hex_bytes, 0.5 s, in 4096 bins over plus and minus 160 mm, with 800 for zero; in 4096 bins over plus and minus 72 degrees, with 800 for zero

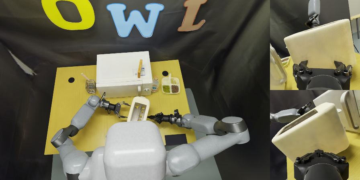R 84 1234 340, -92 36 17, 33 46 82, 0. L -56 1234 382, 95 25 -20, -27 28 -92, 89. Camera 1356, -1 91 42, 100 1 0

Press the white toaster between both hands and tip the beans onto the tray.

8387C685D8118157FEFFF81C81878880B7F97FF038
